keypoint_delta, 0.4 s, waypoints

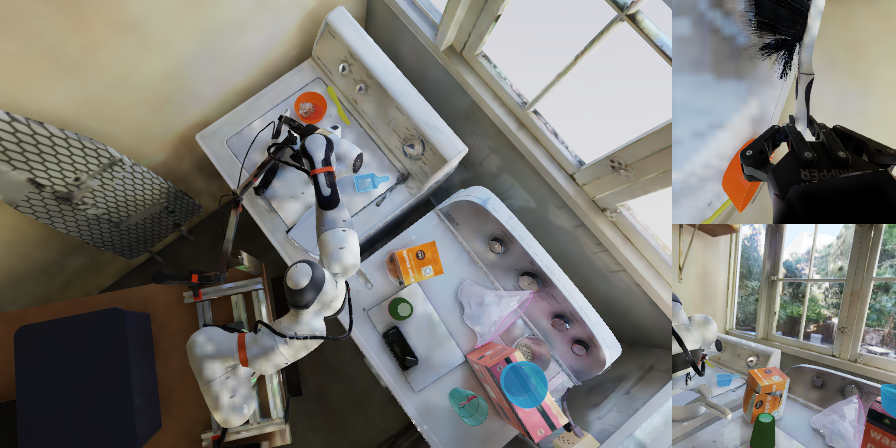R -175 1252 622, -73 35 59, -43 -90 1, 26. Camera 1345, 1 98 20, 100 -1 0

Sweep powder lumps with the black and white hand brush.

R544479458515528481530579484
